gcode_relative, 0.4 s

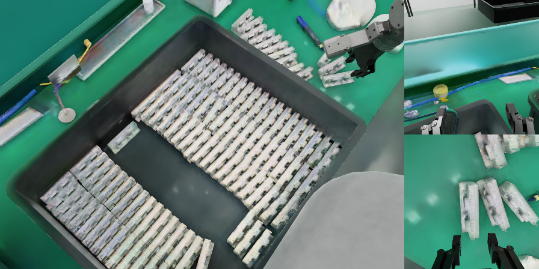R 204 -665 79, 21 -8 -97, 76 -61 21, 33. L 470 327 352, 93 -27 -24, -27 -96 1, 72. Camera 139 58 907, 27 -35 -90, -79 -62 0

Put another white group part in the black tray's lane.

T1 G91 G1 X1.0 Y0.2 Z-5.7 A0.0 B0.1 C0.0 S34.1
